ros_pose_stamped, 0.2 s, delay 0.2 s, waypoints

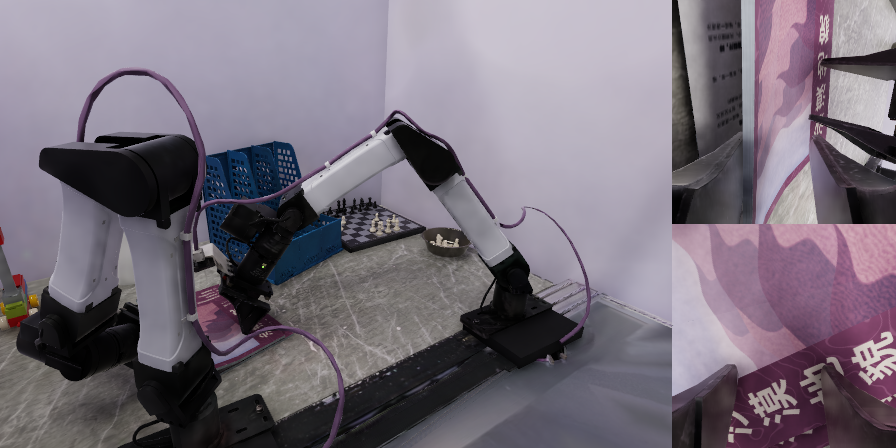R 231 171 30, 13 56 -82, 98 -21 1, 50. L 204 287 45, 66 -62 -42, 11 -47 87, 36. Camera -449 343 506, 81 -45 -38, -49 -87 0
right_pose: {position: {x: 0.2312, y: 0.1705, z: 0.0303}, orientation: {x: -0.742, y: -0.599, z: -0.236, w: 0.185}}
right_gripper: {position: 0.0496}
left_pose: {position: {x: 0.2043, y: 0.2872, z: 0.0446}, orientation: {x: 0.812, y: 0.226, z: 0.277, w: 0.462}}
left_gripper: {position: 0.0362}

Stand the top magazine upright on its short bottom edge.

right_pose: {position: {x: 0.2281, y: 0.1690, z: 0.0260}, orientation: {x: -0.745, y: -0.599, z: -0.229, w: 0.181}}
right_gripper: {position: 0.0501}
left_pose: {position: {x: 0.2013, y: 0.2714, z: 0.0420}, orientation: {x: 0.812, y: 0.234, z: 0.273, w: 0.461}}
left_gripper: {position: 0.0359}
